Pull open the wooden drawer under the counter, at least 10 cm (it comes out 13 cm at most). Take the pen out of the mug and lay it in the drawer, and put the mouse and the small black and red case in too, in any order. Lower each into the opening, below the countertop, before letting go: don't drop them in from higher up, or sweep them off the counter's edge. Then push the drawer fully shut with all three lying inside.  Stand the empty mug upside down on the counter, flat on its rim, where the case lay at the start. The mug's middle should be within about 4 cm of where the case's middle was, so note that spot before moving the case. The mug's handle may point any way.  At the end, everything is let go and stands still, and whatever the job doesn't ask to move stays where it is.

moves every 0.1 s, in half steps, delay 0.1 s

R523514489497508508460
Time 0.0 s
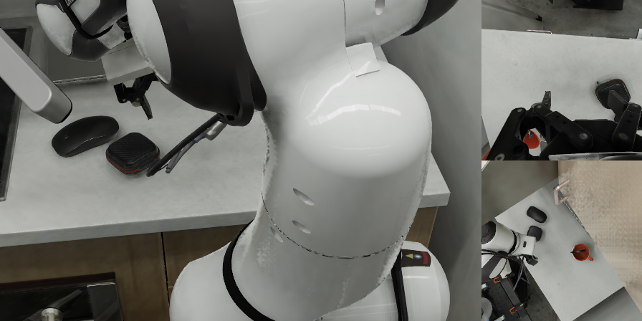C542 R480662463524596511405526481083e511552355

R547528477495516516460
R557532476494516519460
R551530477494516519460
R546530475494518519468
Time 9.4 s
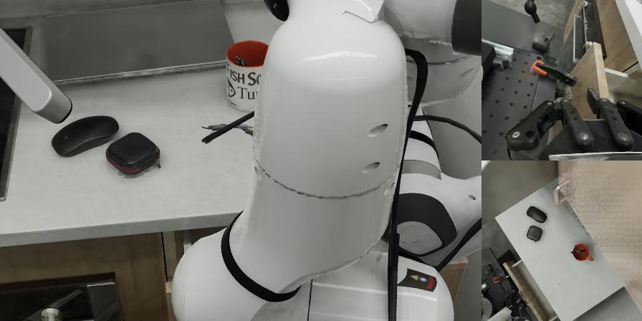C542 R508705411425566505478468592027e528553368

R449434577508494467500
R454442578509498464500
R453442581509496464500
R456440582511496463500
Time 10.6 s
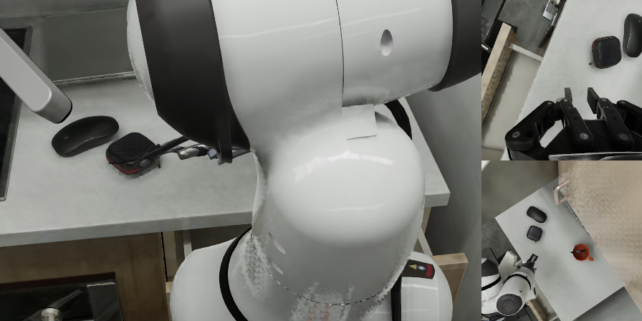C542 R488671458474595515450473582027e512552345

R508484552503492496500
R511480573503490496500
R504488549499494498500
R510490542498492501500
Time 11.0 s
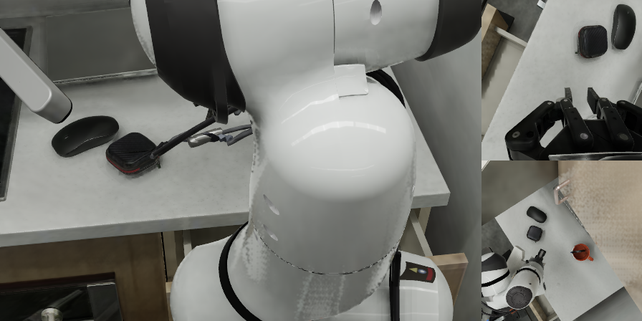C542 R489667471477596516445473579027e512551354

R515488548501490502500
R523486569500488504500
R517494548500492504500
R514494542498492505500
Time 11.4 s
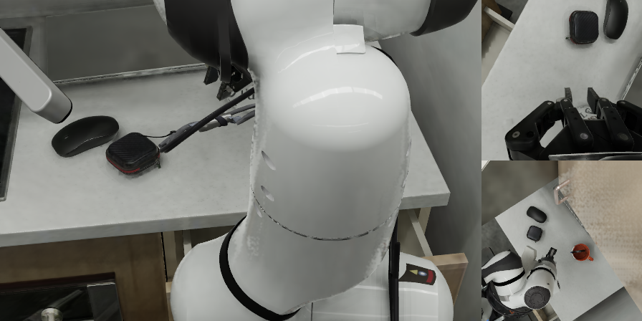C542 R492665480475595516440472575027e514552362

R517490548499490507500
R523490565497488508500
R519496548499490507500
R508496534500492504500
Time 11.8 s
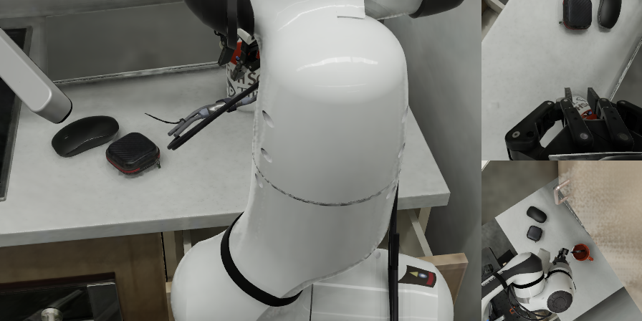C542 R498664492470594513436470571027e516553373

R504492527500494504500
R509494531498494505500
R510498529498494505500
R503498521
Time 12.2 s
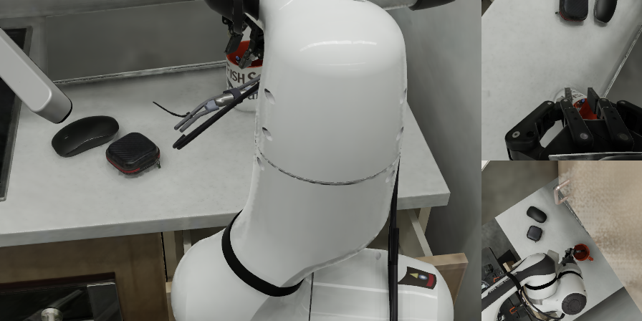C542 R501663498467594512434468568027e518555379

R501496515501496502500
R502496513
R502498513499496503500
R502498513
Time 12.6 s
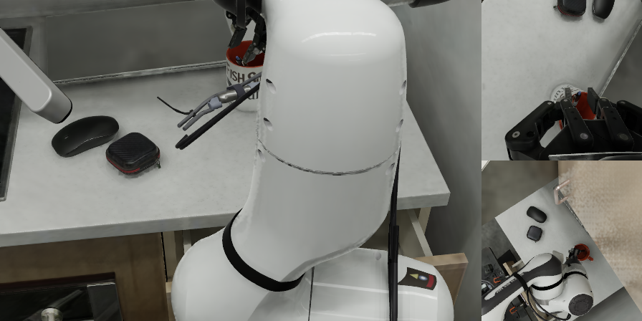C542 R502662501466593511433467567027e519556383

R503498514
R500498509
R496498502
R495500498
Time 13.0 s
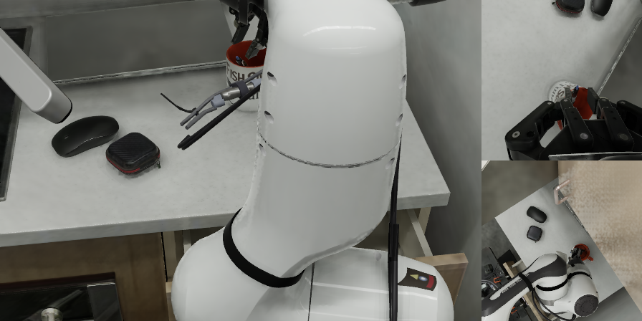C542 R503662504465593511433467566027e519557385

R495500498
hold
hold
hold
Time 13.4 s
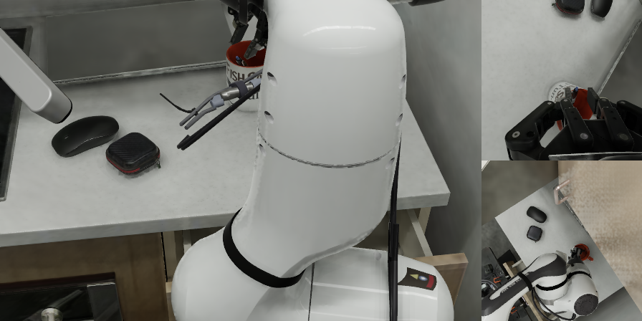C542 R502662503465593511433467566027e519557385

hold
R495514504
R492524506
R493530508
R495516504
R497508504
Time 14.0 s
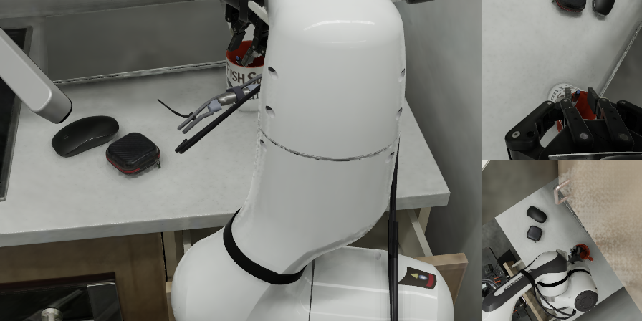C542 R501666504465593510433467566027e519558387

R495510504
R494516505
R494518505
R495516504
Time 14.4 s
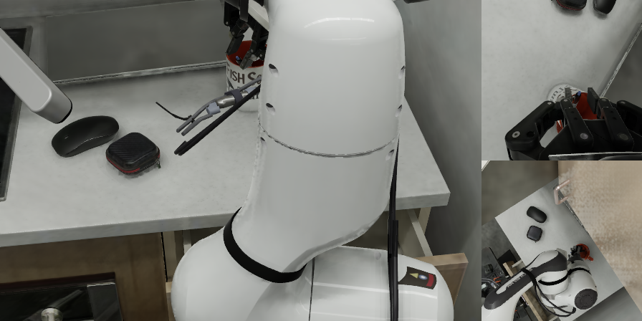C542 R501668505465593510433467566027e519558388

R497512504
R497508504
R496502502
R498500501
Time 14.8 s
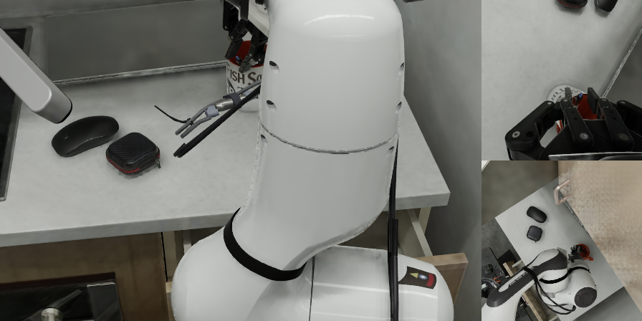C542 R500670505465593510433467566027e519559390

hold
hold
R500500500501498502473
R500500500501498502473
R500500500500500500475
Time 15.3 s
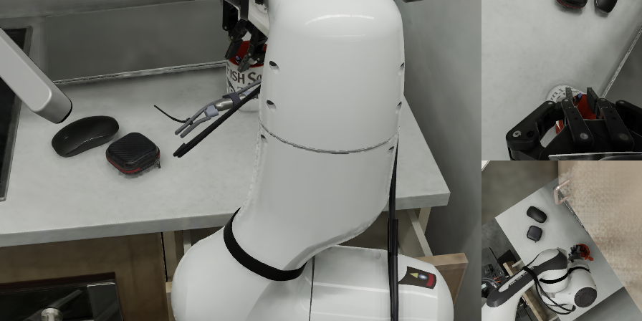C542 R500670505464593510432467566020e519559390

R498500501500500500485
R492482479500500500488
R489462459500500500488
R494430452512502507488
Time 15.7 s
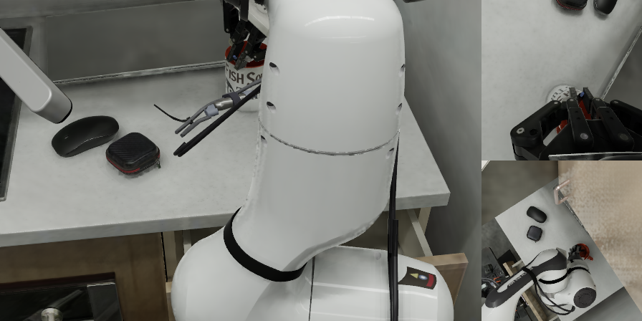C542 R499668503464593510432467566013e519558387

R502416463524502513490
R517420471531502518490
R519424475531502518490
R506454457516498514490
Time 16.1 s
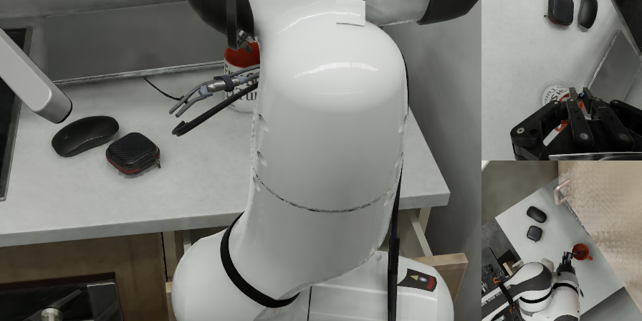C542 R500651496456586526437450560013e517553369

R492482435501494511490
R486500431495492507490
R489504436494492505490
R486510431488492504490
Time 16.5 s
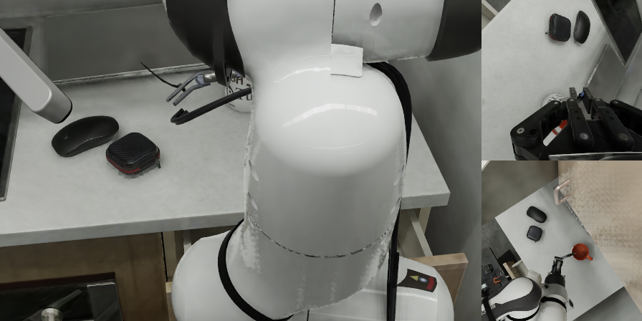C542 R500648486450582527439444556013e516551358

R484516432486490503490
R490508458492494502490
R492508457492496502490
R488512444489494501490
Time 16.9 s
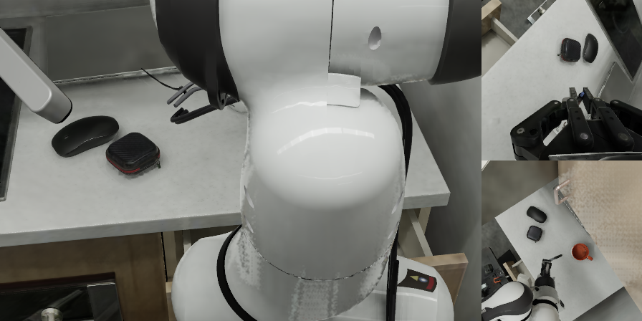C542 R496650473447583517437448557013e515551351

R483518426486490503490
R490506458492494502490
R491508460492496502490
R487512446489494501490
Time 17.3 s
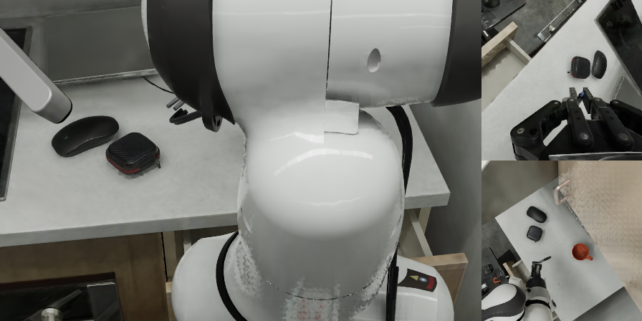C542 R494653462445583508435451558012e514552347

R483516426486490503490
R491506455492494502490
R491506460492496502490
R487512446489494501490
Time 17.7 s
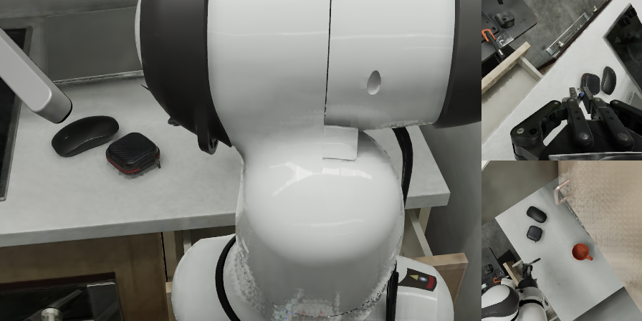C542 R491656451444583498432455559012e513552342

R482516427486490503490
R490508456494494501490
R491508460492496502490
R489512445489494501490
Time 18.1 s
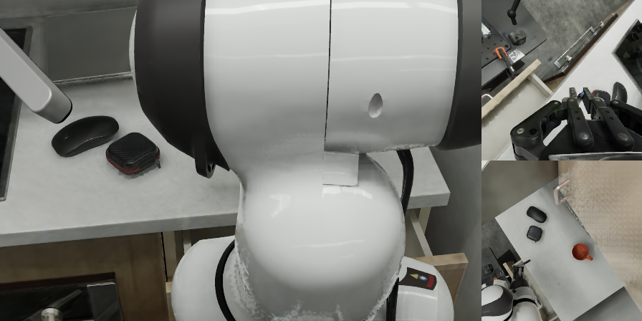C542 R488658440444582489430459559012e513553338

R483516426486490503490
R490506458494494501490
R495516462495494503490
R497530453495490503490
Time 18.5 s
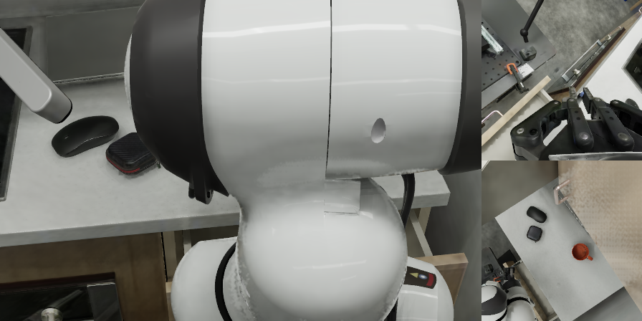C542 R486661429444580480427463558013e513554334

R496540437494488501490
R511548472504488500490
R524556499515488499490
R532568511518488500490
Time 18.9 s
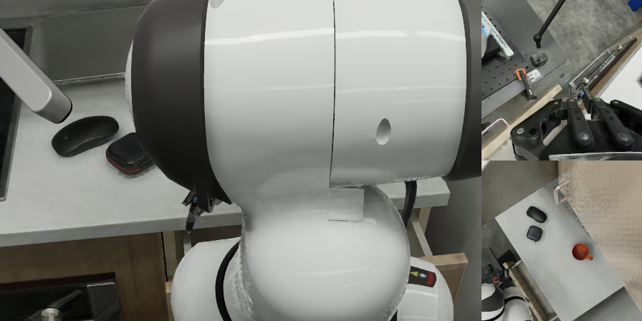C542 R487670420445580476423463551013e513554334

R518540505509494500490
R516534510510494502490
R524544517516490501490
R533568517520490499490
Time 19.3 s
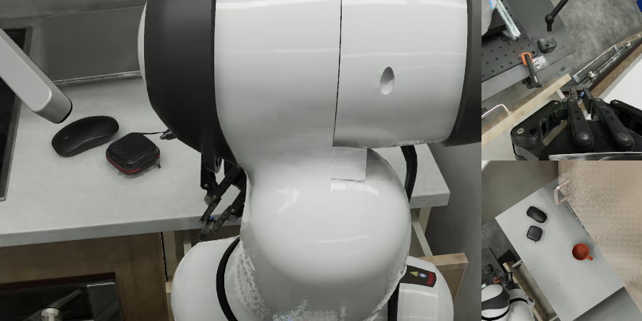C542 R492680422447583480419459542013e514553340

R518544509512494501490
R513536514512494501490
R522544518516490501490
R533568517520490499490
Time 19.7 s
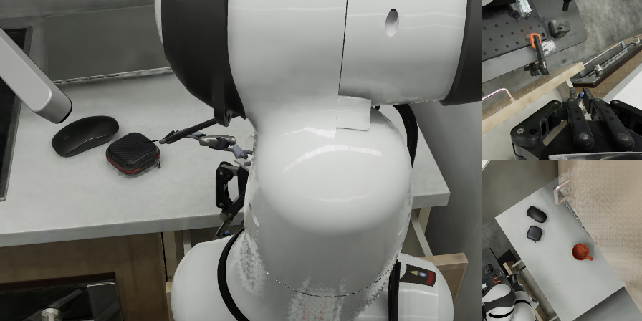C542 R496688424448584485417456534013e516552347

R518546509511494499490
R511538517513490496490
R511546523521482492490
R515550517516486492490
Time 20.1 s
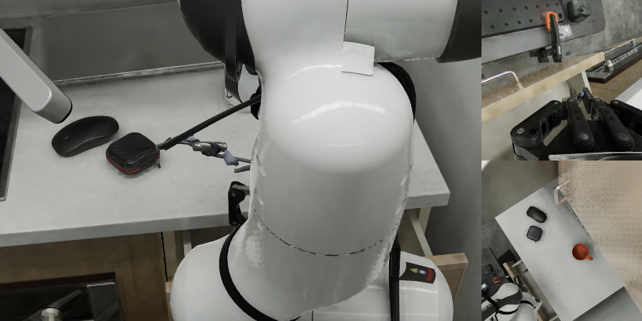C542 R501700428452587491413454520013e518551359

R508548516514484488490
R501536529522480485490
R497558526522478482490
R499572521518478482490
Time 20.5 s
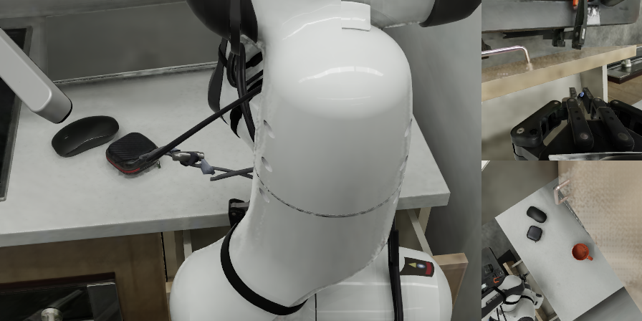C542 R503710432462592497408462501012e517553371

R501544520511490490490
R498534514505496497490
R501532506504496500490
R502546504504498498490
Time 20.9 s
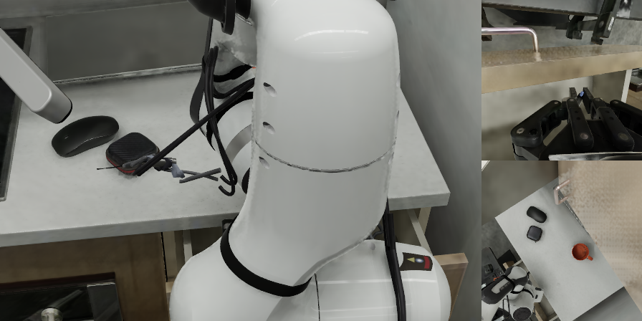C542 R503719434468595501406468492012e514556383

R499532507
R499520507503498501490
R500516504
R500522504502500499490
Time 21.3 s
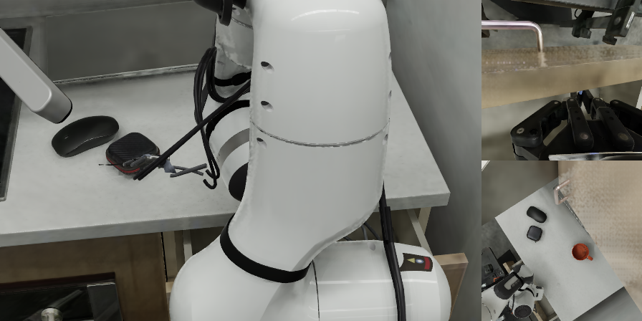C542 R503726434468595502406469489012e513561392

R500522504
R498516505502498499490
R499516503
R500516504
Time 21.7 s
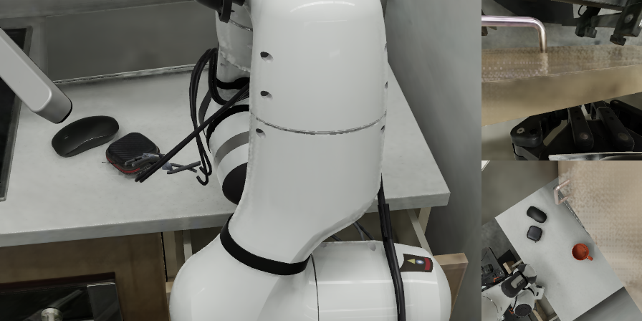C542 R503729435469595502406469489012e513563397

R502516504
R502510504
R501504502
hold
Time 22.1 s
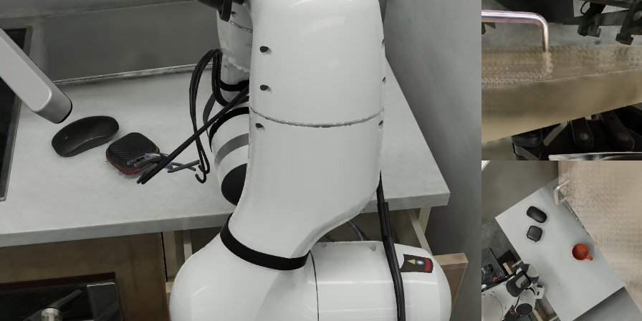C542 R503732435468595502406469488012e513565400

hold
hold
R501502502502500499540
R501500502502500499540
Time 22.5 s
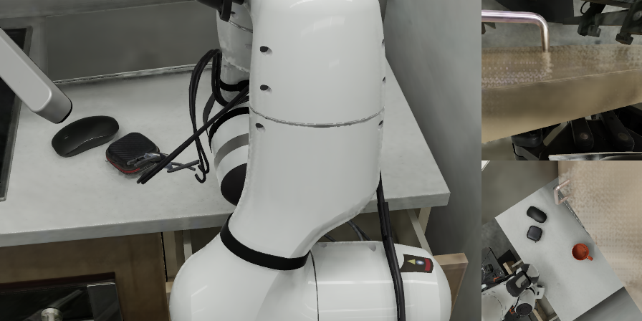C542 R503732435469595502406469488013e513564399

R499464498501500502540
R500426496500500504540
R500396491500498504540
R499398489502496504540
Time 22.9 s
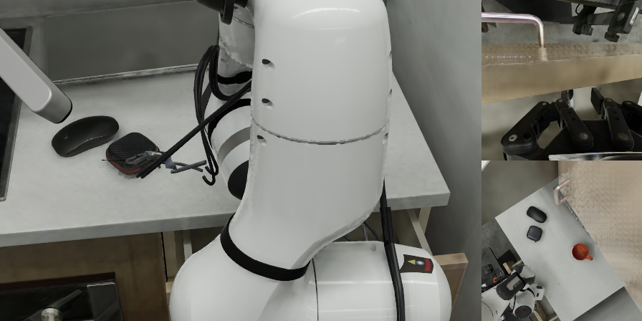C542 R503723436467594503406468488042e514560389

R495406498504486498536
R491404509508476494528
R484402517509472491519
R480406519511470490511
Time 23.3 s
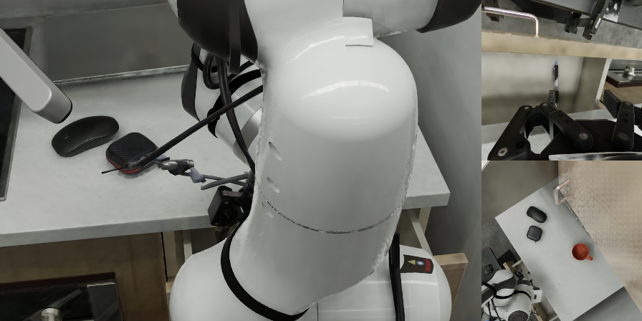C542 R501702437469595504408471474076e515552362

R463424534509470487500
R448436548506472486500
R439464552501478488500
R446484549500486491500
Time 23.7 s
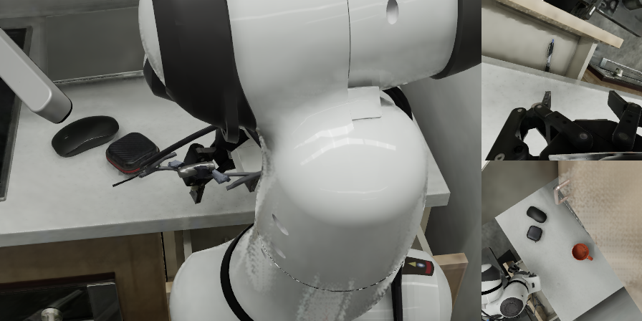C542 R492687445477597504414481453083e513552349

R452496544500488491500
R448492543499488489500
R444490545497490490500
R447492546498490492500
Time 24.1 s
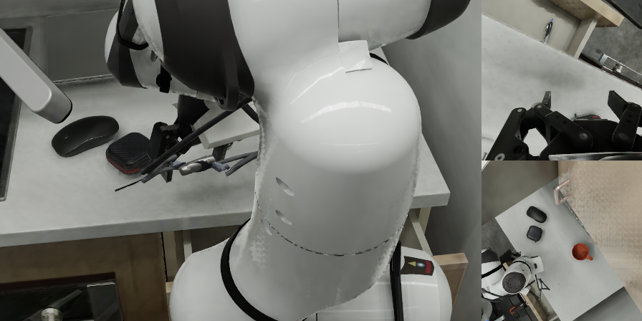C542 R481685454483599502418487445083e511552359

R450494547498488492500
R451494544500488491500
R451492542498490492500
R469496527499494494500
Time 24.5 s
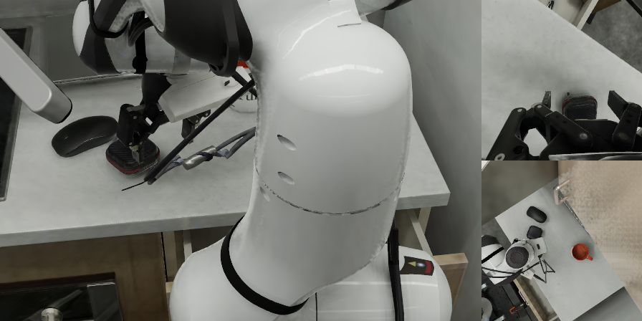C542 R471683462488599501422491439083e510553368

R477496520499496494500
R478496520500496496500
R474496520498494496500
R482498518498496496500
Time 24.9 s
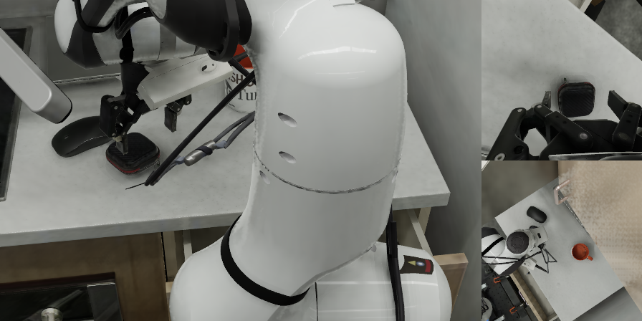C542 R464683468492600500424494435083e509554375

R487498515500498496500
R487498509
R488498508499496498500
R491498509
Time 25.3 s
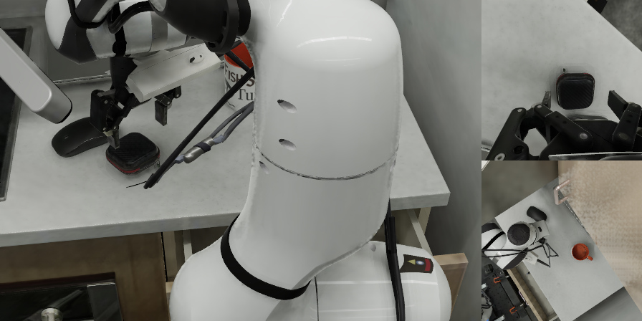C542 R461682471494600500426495433083e508555379

R489498510499498498500
R489498510499498498500
R495498504
hold
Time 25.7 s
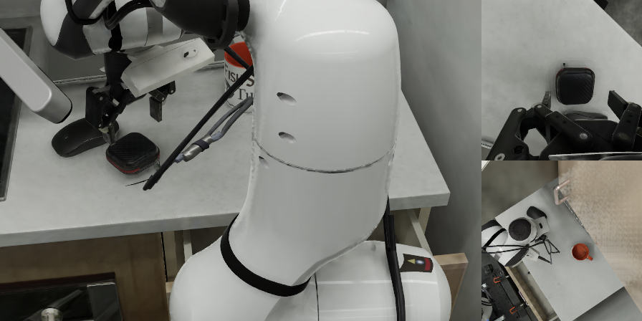C542 R459682473494600499427495432083e508556381

hold
hold
R499524498
R499542498
R496552500
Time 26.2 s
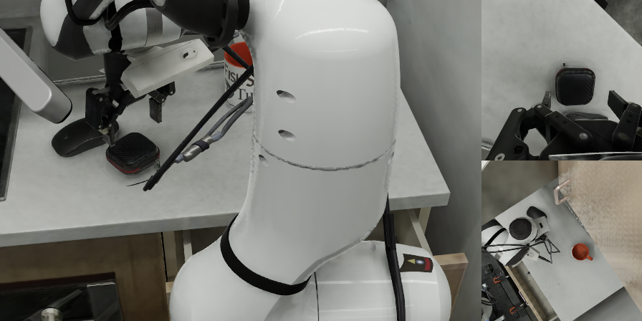C542 R459683473495600499427495432083e508556382

R499528503
R499514503
R500516500
R497524499
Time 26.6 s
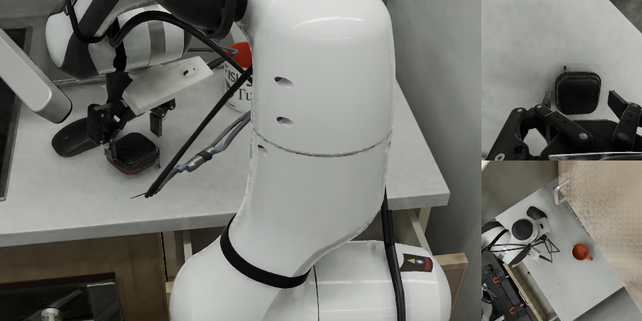C542 R459691472495600499427495432083e508558387

R498522501
R499514503502498499500
R501512502
R500516500
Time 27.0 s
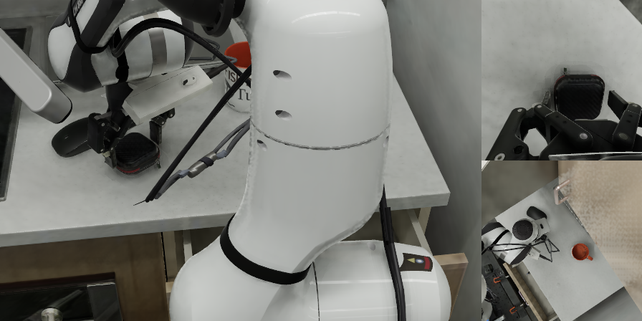C542 R458694472495600499427496431083e508559389

R500518500
R498510501
hold
hold
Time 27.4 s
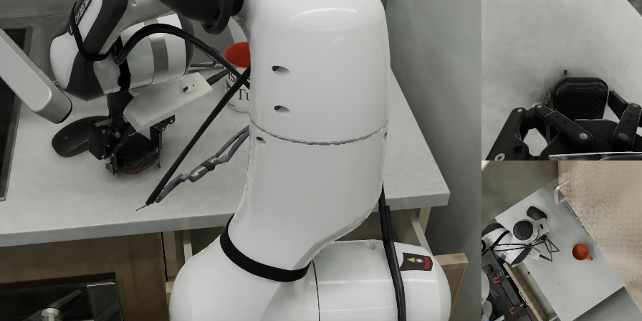C542 R458697472495600499428496431083e507560391

hold
hold
R501500502500500500460
R500500500500500500460
R500500500500500500460
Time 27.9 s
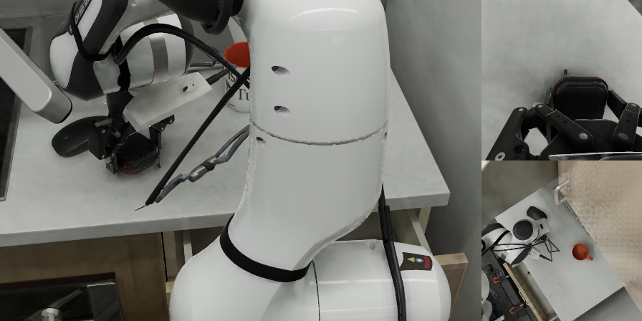C542 R458697472495600499427496431077e507560391

R500500500500500500460
R513466491497502508460
R527434482496502515460
R549436467496508515490
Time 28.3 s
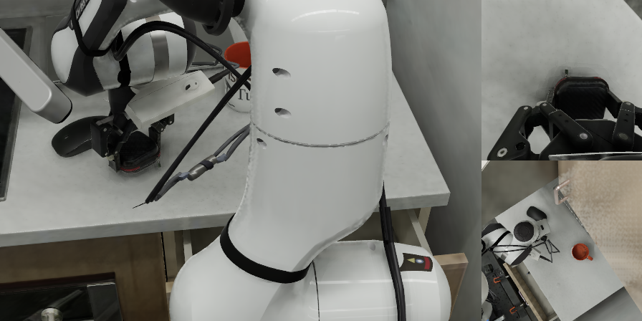C542 R460693472492600499427493432073e508559388

R555466457498514510490
R549496460500514509490
R553496467502516508490
R556492464501518506490
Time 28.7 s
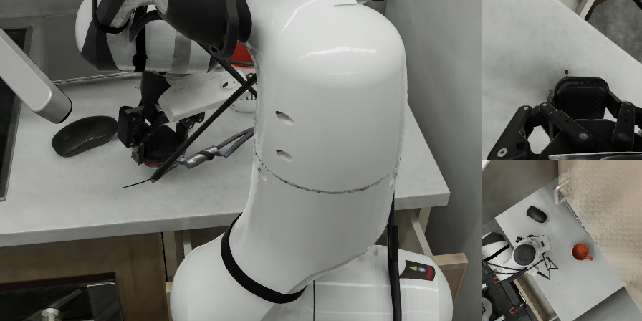C542 R471687465484599499421487440073e510554374

R558498460501518506490
R557500461501518506490
R560500464501518506490
R558498465503518505490
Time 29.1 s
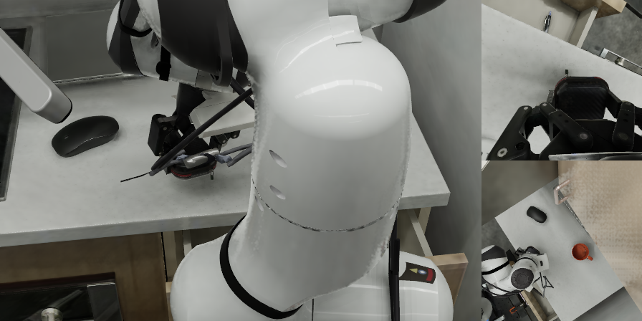C542 R481686458481598501415484450073e511552364

R559498462503518505490
R558498460501518506490
R559498462501518506490
R560498464501518506490
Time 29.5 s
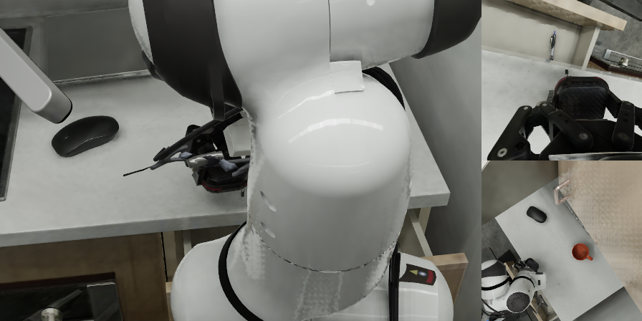C542 R496686450477597505409480464073e512552352

R559498462501518506490
R557498461501516506490
R559502462500516504490
R559506462499516503490
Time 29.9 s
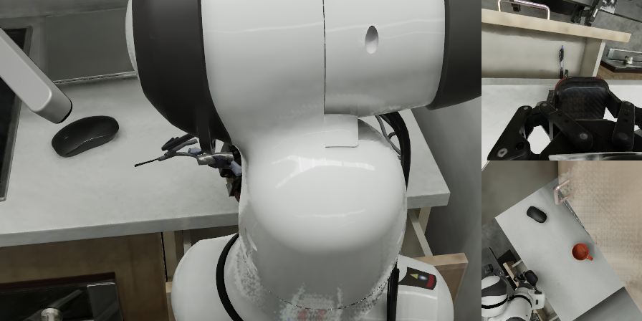C542 R507685443474596508406477475073e512552344

R559510462499516503490
R552528470494508496490
R545546473487500491490
R540556482484500490490
